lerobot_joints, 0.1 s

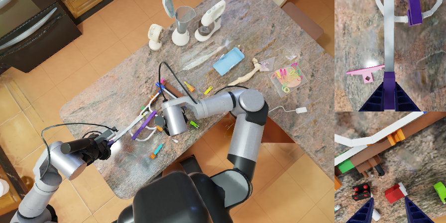R joints -78 -63 62 -126 -87 92 -6, 277 -159 74, 3 -5 -100, -3 -100 5, 41. L joints -58 71 -33 -122 92 89 101, 330 166 131, 8 -28 -96, -96 -27 0, 14. Camera 223 -84 960, 15 -7 -99, -43 -90 0
{"right_j1.pos": -77.9, "right_j2.pos": -62.5, "right_j3.pos": 62.5, "right_j4.pos": -125.7, "right_j5.pos": -87.1, "right_j6.pos": 92.3, "right_j7.pos": -6.3, "right_grip.pos": 39, "left_j1.pos": -57.9, "left_j2.pos": 71.4, "left_j3.pos": -32.9, "left_j4.pos": -121.9, "left_j5.pos": 91.8, "left_j6.pos": 89.1, "left_j7.pos": 101.4, "left_grip.pos": 13}

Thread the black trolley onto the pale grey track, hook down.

{"right_j1.pos": -79.2, "right_j2.pos": -59.7, "right_j3.pos": 62.5, "right_j4.pos": -124.8, "right_j5.pos": -88.6, "right_j6.pos": 93.0, "right_j7.pos": -9.2, "right_grip.pos": 40, "left_j1.pos": -57.9, "left_j2.pos": 71.4, "left_j3.pos": -32.9, "left_j4.pos": -121.9, "left_j5.pos": 91.8, "left_j6.pos": 89.1, "left_j7.pos": 101.4, "left_grip.pos": 0}
